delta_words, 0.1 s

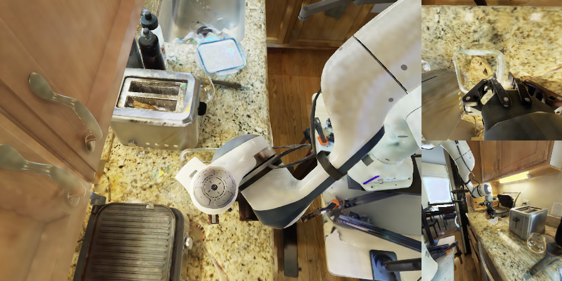R 8 751 207, -1 97 23, 3 23 -97, 38. Camera 828, 0 89 46, 100 0 0

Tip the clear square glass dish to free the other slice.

R left 3 down 17 away 1 tipaway 0 open 1
